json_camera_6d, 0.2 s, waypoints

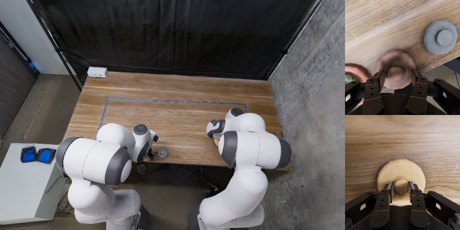R 326 156 1287, -2 52 85, -99 -12 5, 26. L -160 246 1224, -2 54 84, 88 41 -24, 46. Camera 1215, 2 -52 -86
{"right": {"position": [0.326, 0.156, 1.287], "rotation": [-0.130, 0.847, -0.516, -0.991, -0.121, 0.051], "gripper": 0.026}, "left": {"position": [-0.160, 0.246, 1.224], "rotation": [0.471, -0.739, 0.481, 0.882, 0.406, -0.240], "gripper": 0.046}}

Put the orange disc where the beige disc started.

{"right": {"position": [0.328, 0.152, 1.293], "rotation": [-0.126, 0.845, -0.520, -0.992, -0.119, 0.045], "gripper": 0.000}, "left": {"position": [-0.163, 0.241, 1.223], "rotation": [0.460, -0.754, 0.469, 0.887, 0.405, -0.220], "gripper": 0.046}}
